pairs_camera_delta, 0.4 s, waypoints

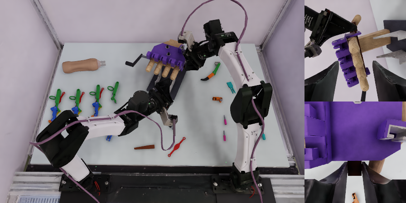R 158 -160 994, -63 14 77, 40 -79 47, 24. L 57 -60 923, 76 -44 48, -24 50 83, 59. Camera 958, -1 -51 -86

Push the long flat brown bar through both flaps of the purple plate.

R: position x=-4 y=-2 z=-1 rotation rx=+0.5 ry=-1.4 rz=+0.2 grip=-24 | L: position x=+0 y=+0 z=+0 rotation rx=+0.1 ry=+0.0 rz=+0.0 grip=+1
